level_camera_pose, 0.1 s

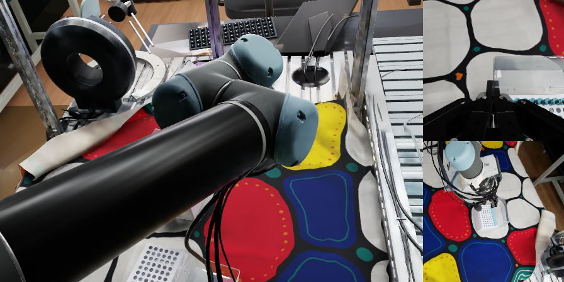R -209 628 602, -59 78 21, 33 0 94, 2. Camera 738, -9 66 74, 99 13 0
R448657401441578521533500594002

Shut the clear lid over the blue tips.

R450658400428564526534500594000
